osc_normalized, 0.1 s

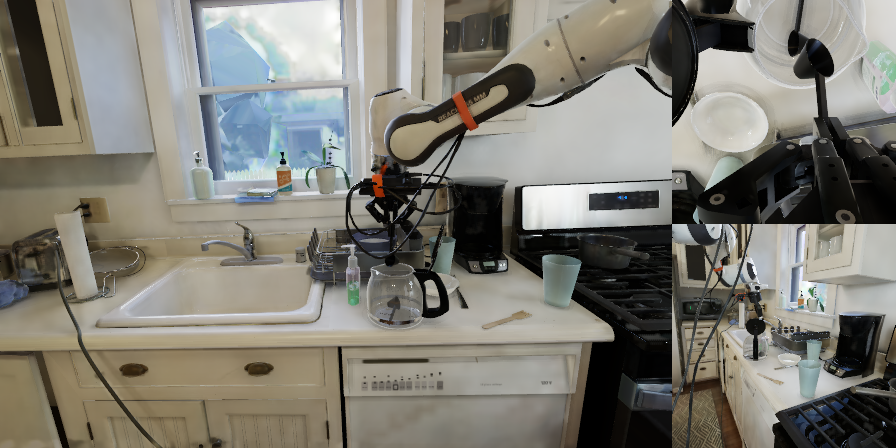R 709 146 230, 19 -18 -97, 69 72 0, 7. Camera 49 677 453, 85 -47 -23, -49 -87 -4

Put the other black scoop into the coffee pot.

[-0.016, 0.008, -0.086, 0.000, 0.000, 0.000, 1.00]
